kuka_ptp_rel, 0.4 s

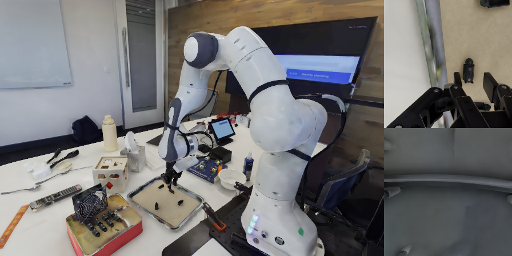R joints -6 46 1 -129 0 176 -8, 487 -32 47, 0 1 -100, -4 100 1, 33. Camera -131 487 664, 65 -68 -35, -70 -71 6

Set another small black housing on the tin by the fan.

PTP_REL {A1 0.32, A2 0.04, A3 -0.14, A4 0.13, A5 0.84, A6 -0.12, A7 -0.77}
GRIP(33.6)
